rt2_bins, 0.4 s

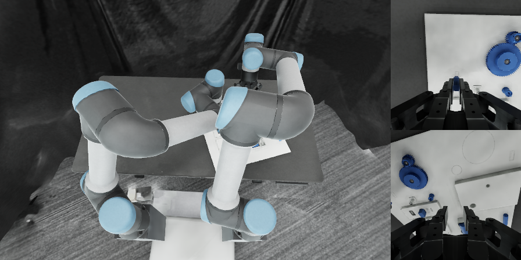R 553 -269 122, -44 0 -90, 2 -100 -1, 25. L 494 -99 63, -1 1 -100, 29 -96 -1, 9. Camera -92 -42 1046, 46 2 -89, 1 -100 -2

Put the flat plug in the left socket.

0 128 128 128 128 128 128 180 127 128 128 127 128 128 255
